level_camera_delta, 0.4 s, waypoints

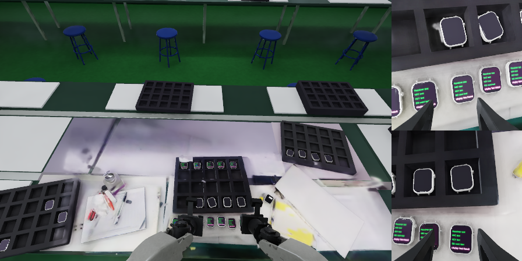R 228 894 230, -10 81 58, 99 13 -1, 45. L 1 899 216, 22 88 42, 97 -17 -15, 45. Base. Camera 976, 0 78 62, 100 -1 0

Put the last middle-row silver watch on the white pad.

R517505477500500496499 L500500500500500500499 B500500500
